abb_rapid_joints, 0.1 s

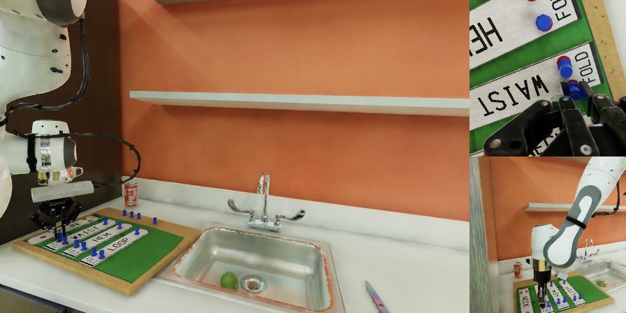R joints 14 21 23 -135 -18 154 -14, 400 323 159, 2 1 -100, -90 45 -1, 12. Camera -78 -368 532, 95 28 -16, 29 -96 5
MoveAbsJ [13.8,20.6,23.0,-135.2,-18.2,154.4,-13.7], vmax, fine, tool0;
g_MoveTo 12.3;

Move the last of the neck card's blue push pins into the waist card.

MoveAbsJ [14.3,22.0,22.3,-135.0,-19.0,155.6,-13.1], vmax, fine, tool0;
g_MoveTo 0.2;
